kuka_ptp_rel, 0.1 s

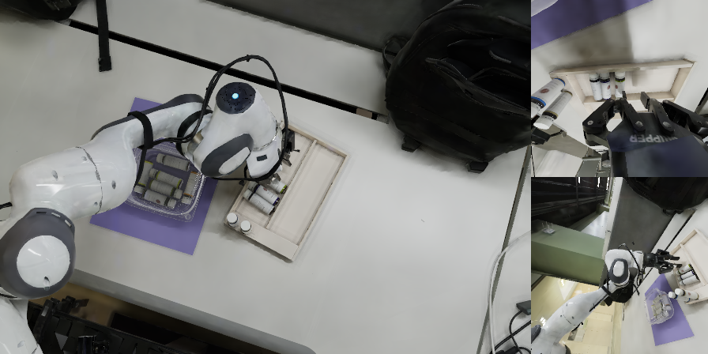R joints 37 67 -52 -99 45 134 75, 613 -172 47, -11 -29 -95, 95 -31 -1, 38. Camera 353 -221 1334, 18 6 -98, 29 -96 -1

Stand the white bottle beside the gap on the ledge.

PTP_REL {A1 -0.09, A2 -0.07, A3 0.07, A4 0.00, A5 0.02, A6 0.05, A7 0.01}
GRIP(38.8)
